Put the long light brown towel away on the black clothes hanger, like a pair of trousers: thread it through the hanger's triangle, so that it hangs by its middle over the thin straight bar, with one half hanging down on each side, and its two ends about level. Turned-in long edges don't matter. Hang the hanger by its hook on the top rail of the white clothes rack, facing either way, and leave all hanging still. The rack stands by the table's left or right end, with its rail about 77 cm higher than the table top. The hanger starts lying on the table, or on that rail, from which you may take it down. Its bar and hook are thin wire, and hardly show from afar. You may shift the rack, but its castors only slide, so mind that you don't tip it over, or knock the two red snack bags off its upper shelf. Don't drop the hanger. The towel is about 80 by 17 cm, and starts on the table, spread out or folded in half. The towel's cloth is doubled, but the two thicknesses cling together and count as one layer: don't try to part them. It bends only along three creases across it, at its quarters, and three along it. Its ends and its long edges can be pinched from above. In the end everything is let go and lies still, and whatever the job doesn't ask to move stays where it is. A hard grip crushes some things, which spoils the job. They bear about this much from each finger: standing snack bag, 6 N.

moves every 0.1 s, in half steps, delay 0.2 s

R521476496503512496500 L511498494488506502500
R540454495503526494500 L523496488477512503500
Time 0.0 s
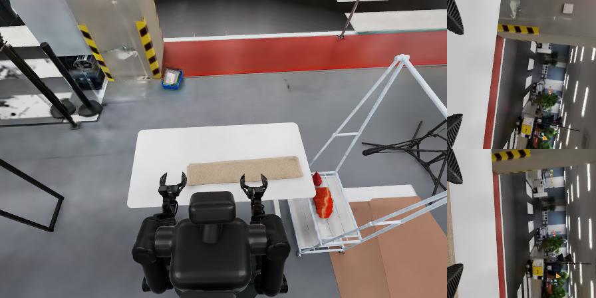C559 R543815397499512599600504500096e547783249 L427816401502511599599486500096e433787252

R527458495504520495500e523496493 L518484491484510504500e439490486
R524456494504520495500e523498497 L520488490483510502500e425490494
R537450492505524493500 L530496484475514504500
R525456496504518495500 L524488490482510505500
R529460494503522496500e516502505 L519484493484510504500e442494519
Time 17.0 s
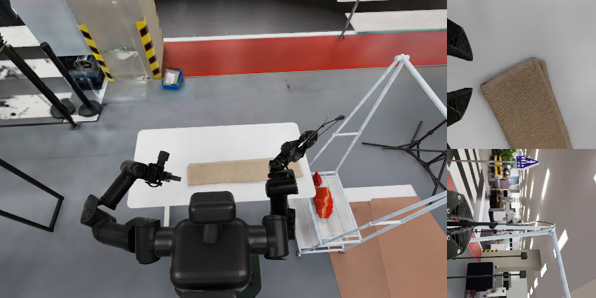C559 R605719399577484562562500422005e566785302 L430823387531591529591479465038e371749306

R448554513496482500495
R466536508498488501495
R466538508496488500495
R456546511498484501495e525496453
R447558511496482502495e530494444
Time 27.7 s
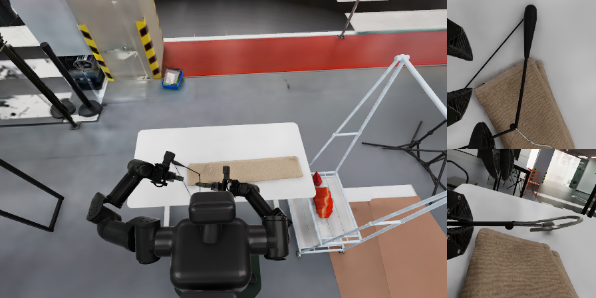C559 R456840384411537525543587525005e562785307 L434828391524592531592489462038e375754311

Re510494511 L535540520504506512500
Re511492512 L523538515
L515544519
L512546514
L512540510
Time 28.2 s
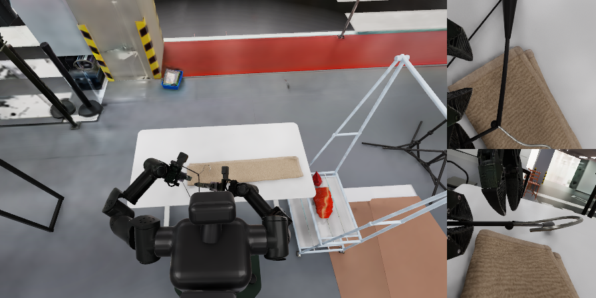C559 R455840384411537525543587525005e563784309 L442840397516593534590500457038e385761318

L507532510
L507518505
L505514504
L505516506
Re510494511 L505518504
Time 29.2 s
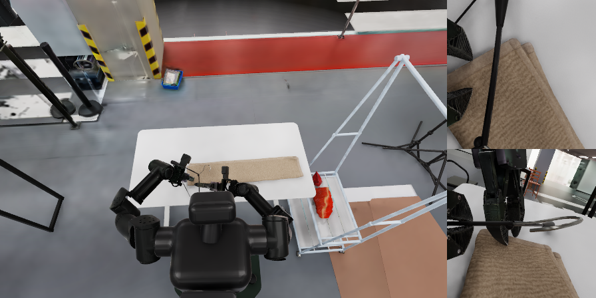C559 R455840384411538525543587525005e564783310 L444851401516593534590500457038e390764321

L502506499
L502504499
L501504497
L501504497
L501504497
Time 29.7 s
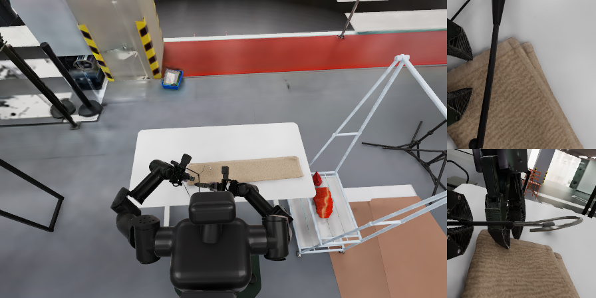C559 R455840384411537525543587525005e564783310 L444852402516593534590500457038e391765321

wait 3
R498500501 L501502497500488500462
L499502498500476500462
R496500502 L500506496497472499471
R495500503499502498495 L505508488496474497488
R493500504 L503506489497476499489
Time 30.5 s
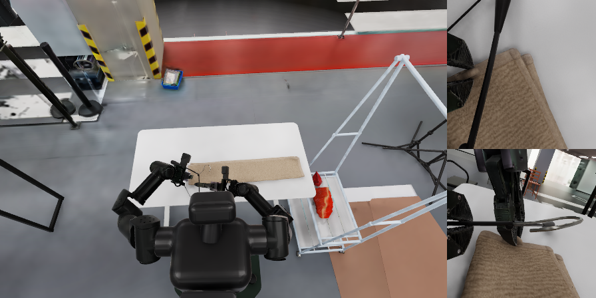C559 R455840384411538525543587525005e564783310 L444851403511592537595501468013e393767320

R491496505501504502495 L503506489497478499489
R491496505501506502495 L503508492499480498490
R490498503500506500495e500502496 L503508492499482498490
R492496502e502500499 L503506492497492499491
R495498496 L503506492
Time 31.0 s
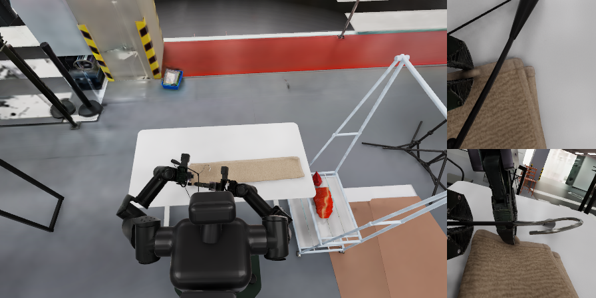C559 R454840385412538528545586523005e563784309 L444851403504592539599501488011e396772317

R497496499 L503506492
R498496501 L501506493
L500506491
L500506491
L503506492
L503506492
L500506491
L500506491
L503506492
L501506493
L500506491
R496500505500508500495 L503500492498494492491
R489500510500514500495 L503494492497488486491
R484500508499516503495 L501480493499488476491
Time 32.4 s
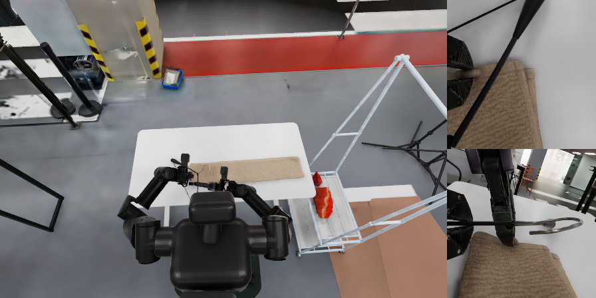C559 R453840386413538530546586522005e563784309 L444851403504592538600499491010e396772316

R486500512498518501495 L499468498502488470491
R489502513498516501495 L494458505504488469491
R488500511499514503495 L497454504504490469491
R494500510501508497495e499500503 L497450504506492477492
R498498505501504493495e511494512 L499450503507496483492
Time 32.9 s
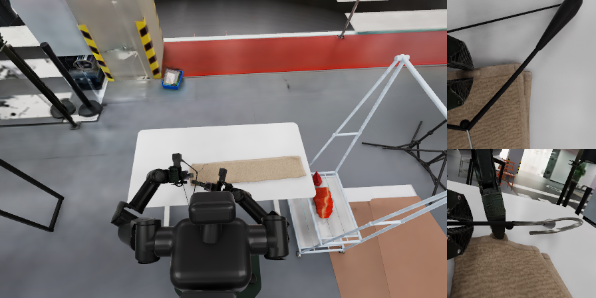C559 R450840389417538542548586516005e560786304 L446845401523589539597475501010e391772309

R505488504506500481495 L506446503509498486492
R508482503508498471495 L507442505510496488492
R511474503510498468495 L511444503511496490492
R513472503512500467495 L509448504508496494492
R520470503511504469495 L511452503505500497492
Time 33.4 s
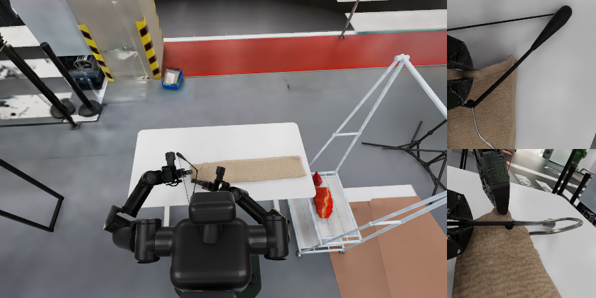C559 R451838391426549546562577517005e561785306 L448833402534582546592460502010e386770304

R523470506509506470495 L512452505505502497492
R526482507507506478495 L507462505
R519488506503504489495 L503474505
R520500503501504493495 L501482506
R516500505502502495495e514492509 L501482506
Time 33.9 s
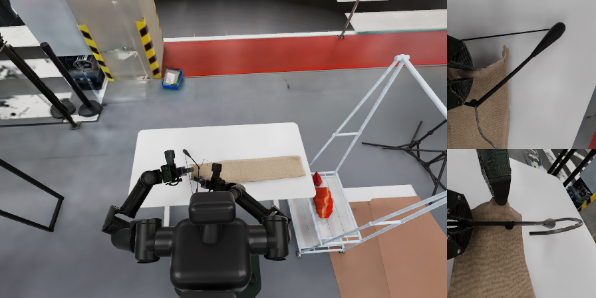C559 R458832393443562554580557519005e563784308 L452824402537580548591458501010e385770303

R516500505502502495495e514492511 L501484506
R516500505501502493495 L503484505
R514498502502504495495 L502484504
R513498503502502495495 L502484504
R506502499 L500488504e507506501
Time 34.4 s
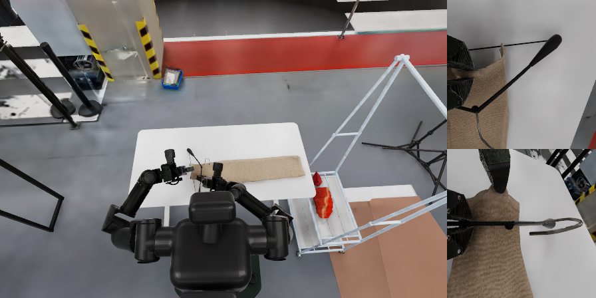C559 R461832395447564556583553518005e565783309 L452822402536580548591458501010e385770303

R502504499 L500490504e506506499
R501504497 L500492504
R501504497 L497494504
R501504497 L497494504
R501504497 L499496503
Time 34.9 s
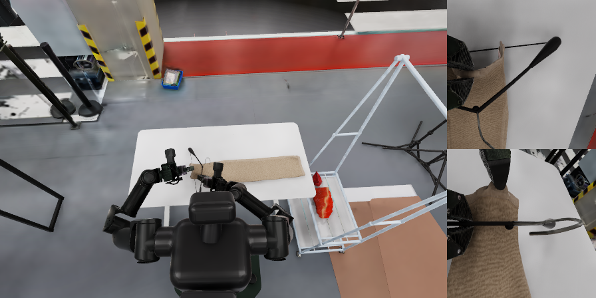C559 R462831395449565556584551518005e565783309 L452821402537579548591458501010e385770303

L501496502
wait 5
R530498507503506487495 L509482500
R561496514504510473495 L517464502
R539490511504506482495 L515472503
R539488514505504484495 L513476504
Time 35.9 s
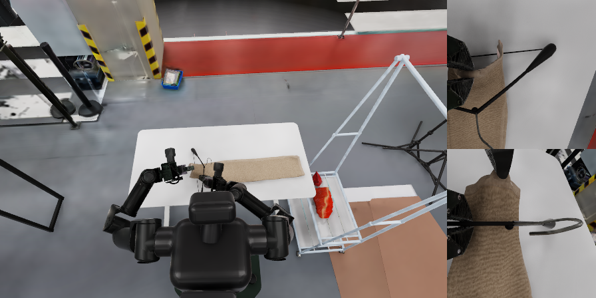C559 R467833395455568558588545515005e566783309 L453818402536580548591458501009e386770304

R562492515505506475495 L516472501
R546490515506506481495 L514474502
R546490515506504486495 L508488503
R560494512504504482495 L504496500
R554494513503504485495 L504496500
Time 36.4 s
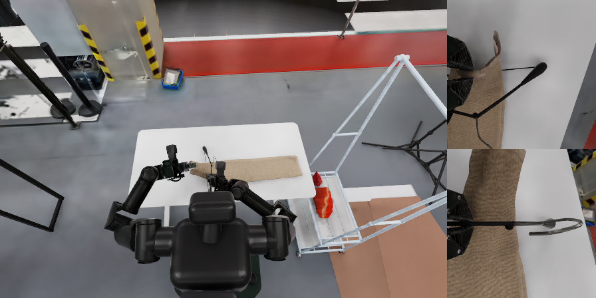C559 R480832397471573562595528512005e569781311 L456811403537579549591458501009e387770307

R552490514503502485495
R565492513502502483495
R557492515503504485495
R559494514503504487495e520494494
R563494513503502489495
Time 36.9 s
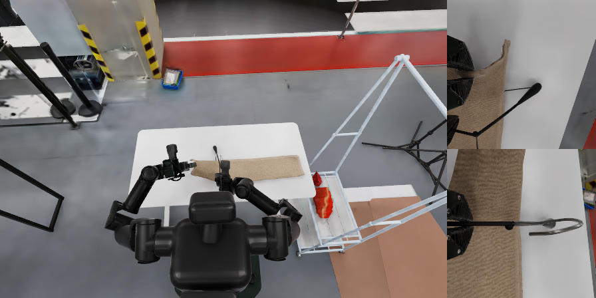C559 R495832399485576564599512509005e575778311 L457811403536579549591458501009e387770307

R568496514503502489495
R565496512501502493495
R569496512501502497495
R574496513503500496495
R576500512
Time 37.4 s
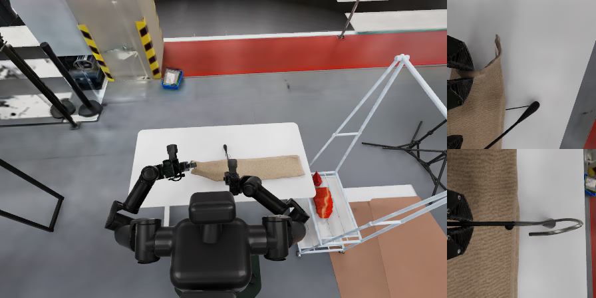C559 R510832401492576564600504508005e583775310 L457811403537579549591458501009e387770307

R574500513503502496495
R576500512e536480482
R545498508
R549498508501502497495
R561500509
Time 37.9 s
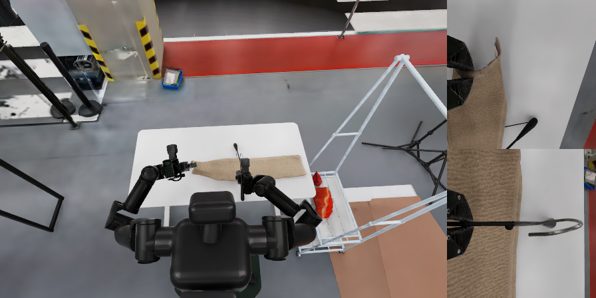C559 R529832404494576565600501508005e594768306 L457811403537579549591458501009e387770307

R579500513
R552500509
R523498506515502499495 L495516498499500503492
R505494504530500502495 L488530499498500505492
R498502492533498503495 L487540497499500507492
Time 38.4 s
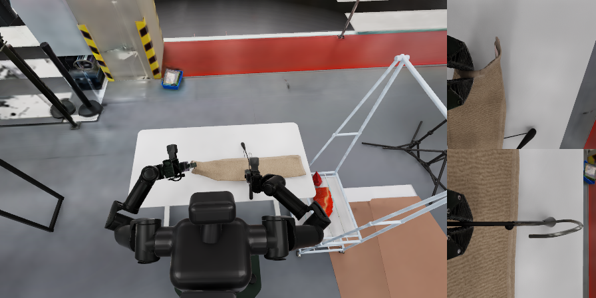C559 R541832406495574568600500508005e599764302 L457811403536579549591458501009e387770307

R496506488533498503495 L487542496499498507492
R497508486533500503495 L488542495497498506492
R498510488531500504495e479530450 L488542495497500506492
R498512488531500504495 L489540497497500506492
R502510490531502504495 L490540494497500506492
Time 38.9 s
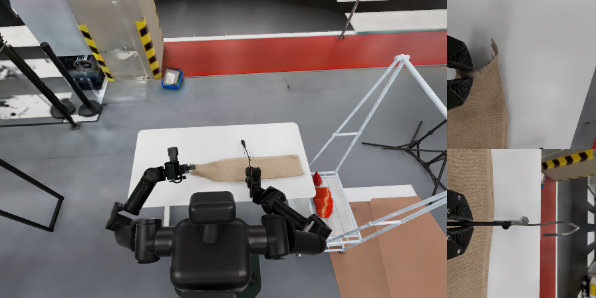C559 R541828408493546588600500509005e599768291 L453820403531582549593464502009e388771306

R501510493530502502495 L493542495497500508492
R499510494533502503495 L491542496497500511492
R500512496530500502495 L495538494496500509492
R502514495523500501495 L494530497497500508492
R503510496519502502495 L495526498497500508492
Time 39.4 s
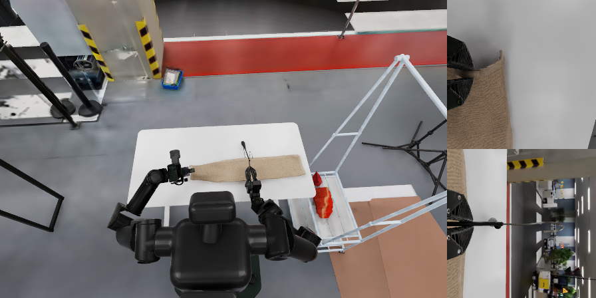C559 R540826408492512599600500508005e589777284 L450831402523585547596472504009e389772306

R501512497509502500495 L497516499
R499512498506500499495 L500512500
R499510498509500500495 L497514499499500503492
R502510499512500501495 L499516498498500505492
R502510499512500501495 L499516498
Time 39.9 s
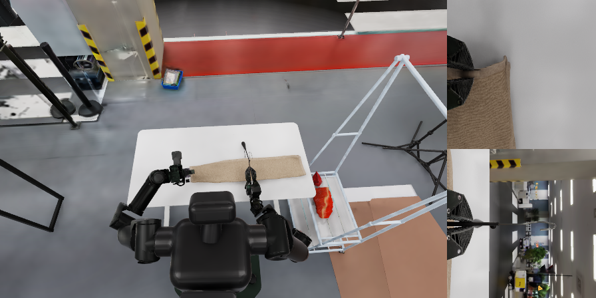C559 R540826408492498600600500508005e580782284 L449835402520587546597476504009e391773307

R502510499511500499495 L499514498497500504492
R502510499506500499495 L497512499
R502510499 L500504500
R502510499
R502510499
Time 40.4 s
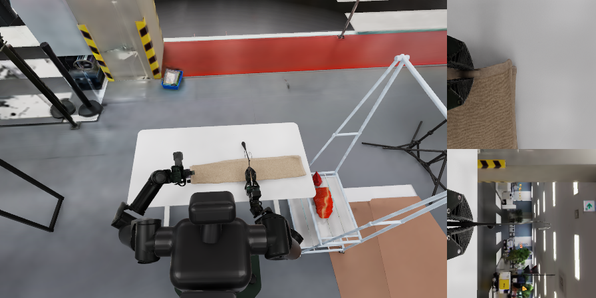C559 R540826407491488599600501509005e574785287 L449838402517588544598479505009e392774308

R502510499
R502510499
R502510499
R502510499
R502510499
R502510499
R502510499
R502510499
R502510499
R502510499
R502510499 L500500500501500502532
R502510499 L500500500501500502532
R502510499 L500500500500500500527
R502510499 L498500501500500500512
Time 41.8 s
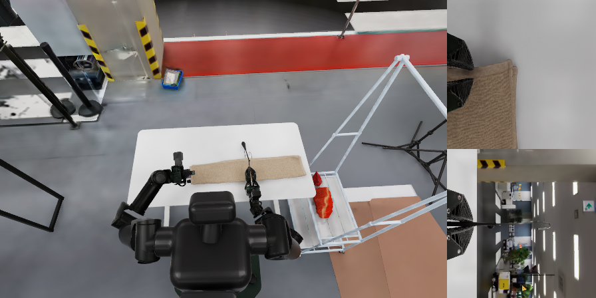C559 R540826407491488599600501509005e573785287 L449838402517588545598479504029e392774308

R502510499 L498500501
R502510499
R502510499
R502510499
R502470499 L477462490
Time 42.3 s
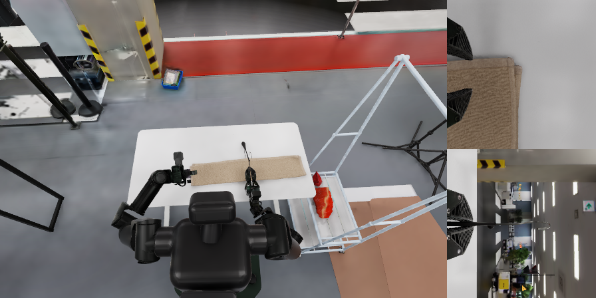C559 R540826408491488599600501509005e574785287 L449838402517588545598479504040e391773308

R502430499 L453422479
R499396498 L446418483508504498500
R496386500 L457434482513508495500
R497396499 L472462481516512492500
R496408497e538472483 L485480488518516491500
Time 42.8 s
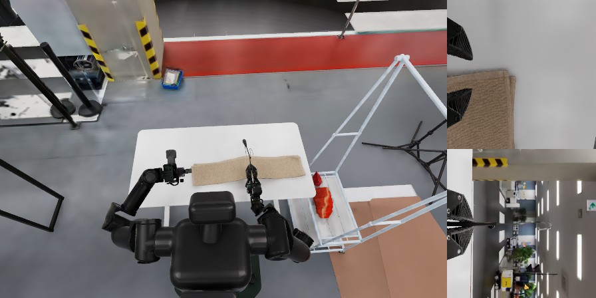C559 R541814408492491599600499508005e585780283 L442824399520586547597477502040e384768304

R497424499e527480486 L488494486515514494500
R500424500 L490492489516512492500
R500420500 L492490488519514488500
R497420499 L486494487516512492500
R497420499 L489496483514512493500
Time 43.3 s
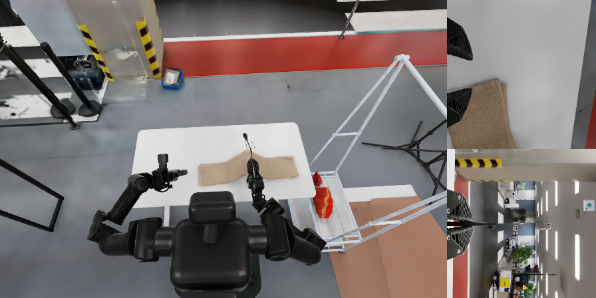C559 R541793407492491599600500508005e596772280 L439817398536573558593468482040e374761291

R498418501 L491492487518514491500
R498420501 L490496485516514492500
R498420501 L489498483514514493500
R497416499 L490494485516514492500
R497418499e517478502 L489496488514512493500
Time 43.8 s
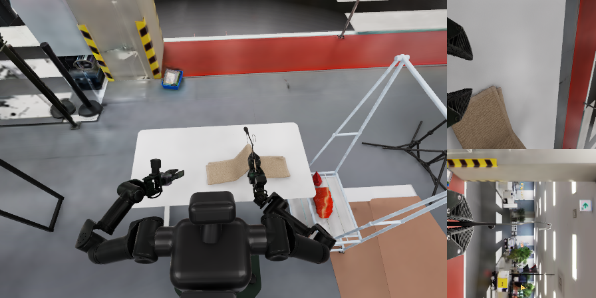C559 R541778407492492599600500508005e602765281 L437814396548560563587465466040e369756282

R497418499e515480503 L486498487516512492500
R500418500 L487494489518514491500
R498420501 L487500489513512491500
R498416501 L486496491515512490500e510512479
R501414502 L486490489520514487500
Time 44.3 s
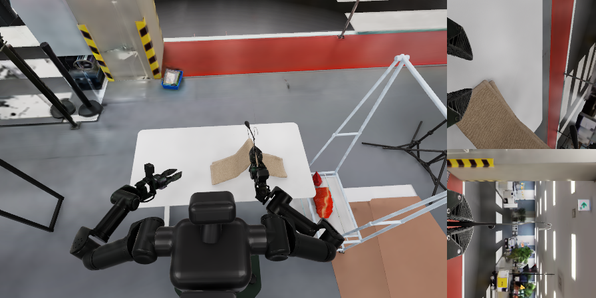C559 R541760408492492599600500508005e608758283 L435810393563543564578465447040e368754275

R500426500 L486496491515510490500
R504426500506504499495 L487498493516512492500
R508422503503510501495 L491488491521516489500
R504428503505506502495 L489494497513510491500
R506424503507516501495 L489492497515510490500
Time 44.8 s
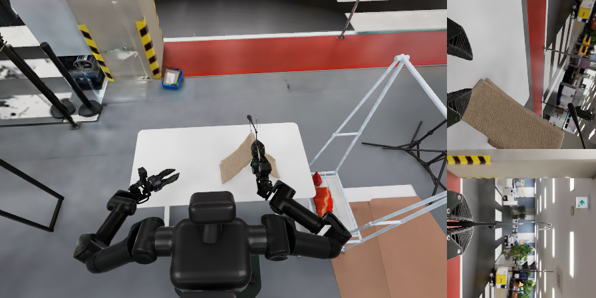C559 R543746408496493600600500504005e610753288 L433807391576524561565469431040e371758273

R519424506503530501495e460550559 L490484494523516488500
R501430502506518503495 L489494497516510492500
R508428503508520503495 L488490499516510492500
R524436508503532501495 L492482493524518485500
R532422506505534502495 L487484496526518484500
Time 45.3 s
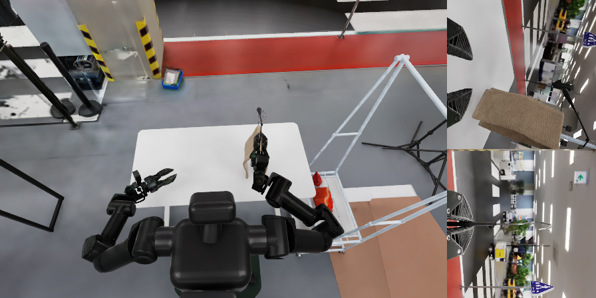C559 R547734409514493599599499486005e605759297 L431804389583510554555475420040e375764275

R545426504508534503495 L486484498527518486500
R529450503505518502495e452530538 L490490503516510492500
R532466501503516501495e451534523 L491490505515510490500
R560466494504526503495 L490482494523518488500
R541470497504518503495 L492488506515508490500
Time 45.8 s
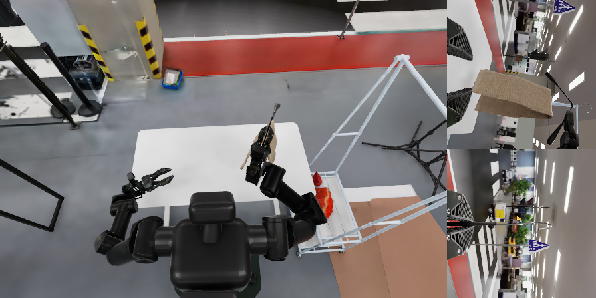C559 R556722410539492592592498461005e593766312 L429800386591490540538486409040e383773283

R543474496504516503495e448532513 L492484506515508490500
R562474493504522503495e438536512 L492482493523516488500
R552480491505518504495 L493488504515510490500
R552484491504516503495 L497492511504502495500
R565484491501520502495e470512507 L498496505
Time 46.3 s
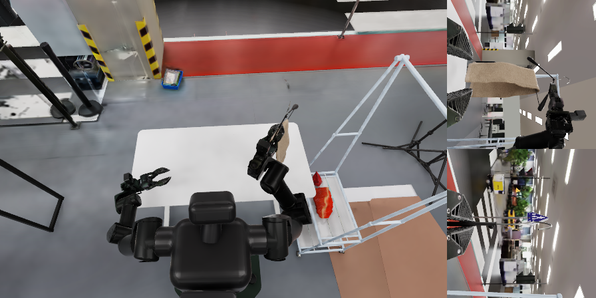C559 R570717409556492583583499444005e581773316 L427796384594475524525500403040e391777296

R565484491501520502495e460516509
R562486488504518503495
R570484487503520501495 Le488492499
R566486488503520501495e476506510 Le487490500
R569482489503520501495e468508512 L501506497
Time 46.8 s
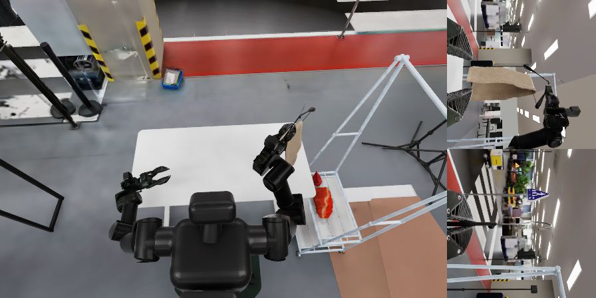C559 R586715407569492572572499431005e576775318 L427795385593473524525501403040e392777298

R567486490502520504495
R566482488503520501495
R566482488503518501495
R573480489503520501495e481498516
R567480490503520501495e476500519
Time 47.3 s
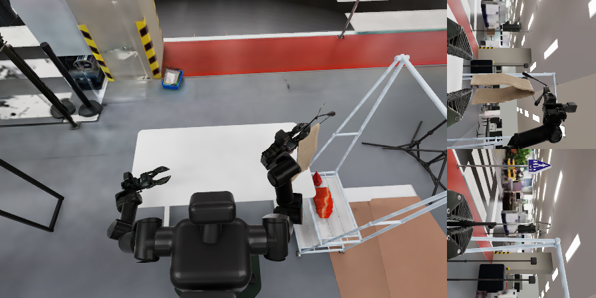C559 R600713406579492561561499421005e574775320 L427796385594474523524500403040e391776299

R559486492504516503495
R568482492504516498495 Le488490502
R559482492504514498495 Le488490502
R559480492502514499495e497490515 L504504498
R568476492502516499495e495488521
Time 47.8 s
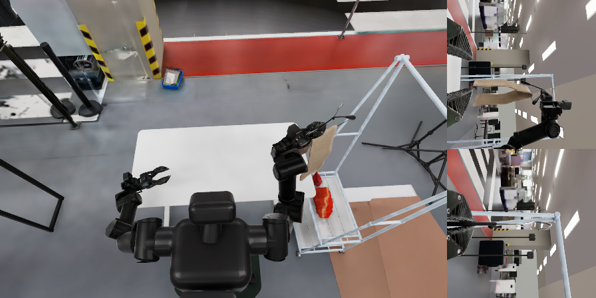C559 R617710404587491548548499412005e574773323 L426796385594474524525500403040e390776299

R555482494504514503495
R555482494504514500495
R566476493504516498495
R559478492504514498495
R559476492504514498495
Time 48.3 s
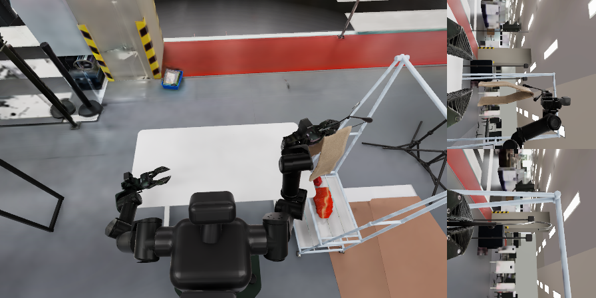C559 R632707403593491537537498407005e576769326 L427796385594474523524500403040e389775299

R567478495504516498495e507478519
R559478492504514498495e503482519 Le490492503
R554482495503512501495 Le490490503
R564478494504516500495 L501506497
R559476492504516498495
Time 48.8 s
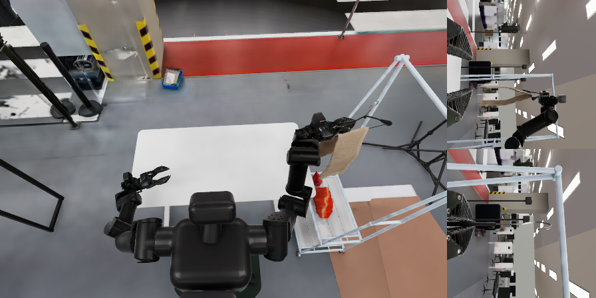C559 R647704403596490525525498403005e579764329 L427795385594474524525501403040e388774299

R557478493502514499495
R557478493504514498495
R553478493504512498495
R529484496502508499495
R525482496504506498495
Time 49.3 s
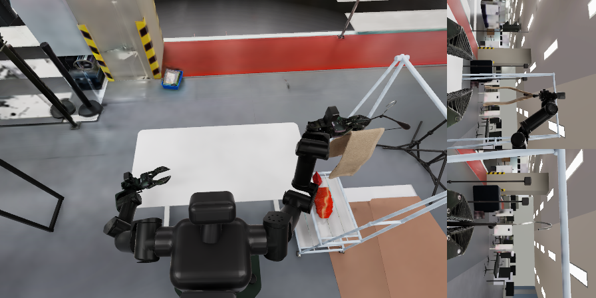C559 R663701402599489512512499401005e584758332 L427796385594474523524500403040e388774299

R526482498504506498495
R527484495501508497495
R521484496501506497495
R516486496 Le490492503
R513486495504504498495 Le490492503
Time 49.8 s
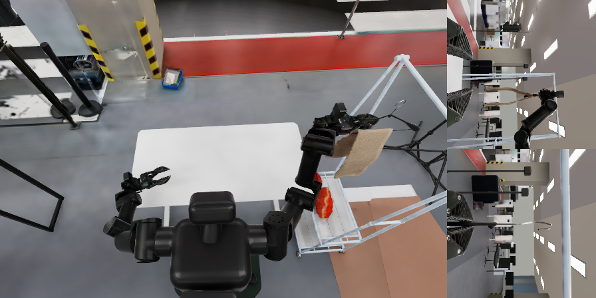C559 R669699402599489507507498400005e586754334 L427796385594474524524500403040e388774300

R513486495504504498495 L504504498
R514486497504504498495
R515486494
R507488496
R503488496
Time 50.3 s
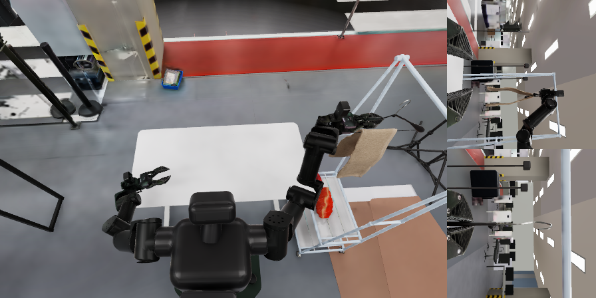C559 R673698401599489504504499400005e587752334 L427796385594475523524500403040e387773300

R501488497
R501490497
R500490496
R500490496
R499492498
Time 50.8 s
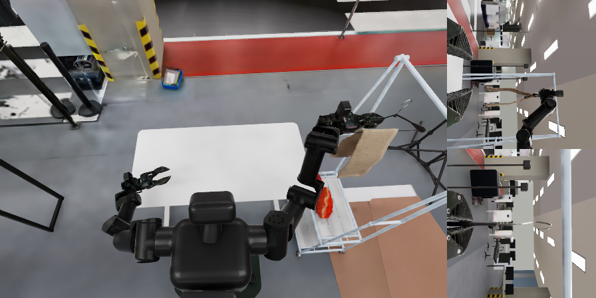C559 R673698401599489504504499400005e587751335 L427796385594475524524500403040e387773300

R499496498
hold
hold
hold
hold
